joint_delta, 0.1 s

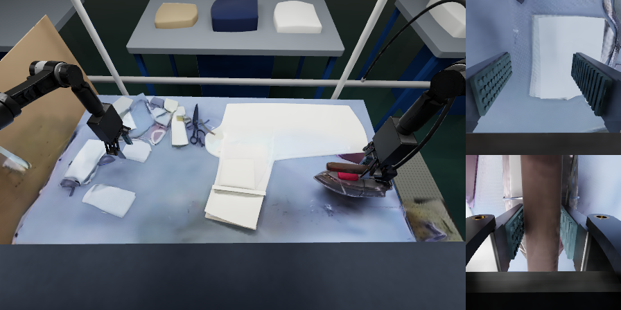R joints -11 24 -92 86 81 122, 461 -426 135, -1 0 -100, -99 11 1, 30. L joints 15 61 -36 92 -75 91, 612 425 52, 0 0 -100, 99 -16 0, 59. Torso joints 351. Base. Head 0 57. Camera 112 -1 771, 55 0 -84, 0 -100 -1

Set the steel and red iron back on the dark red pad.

R468504518489469493487 L500500500500500500501 E500499
